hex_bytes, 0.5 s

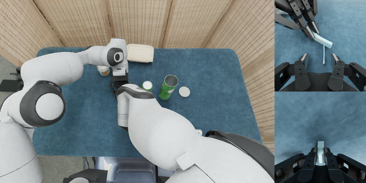R -57 827 210, -44 85 29, -56 0 -83, 12. L -85 829 292, 3 70 -71, -100 0 -4, 50. Camera 854, 0 93 37, 100 0 0

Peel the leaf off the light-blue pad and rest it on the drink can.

800800800800800800FFD8027FD88C800800800696
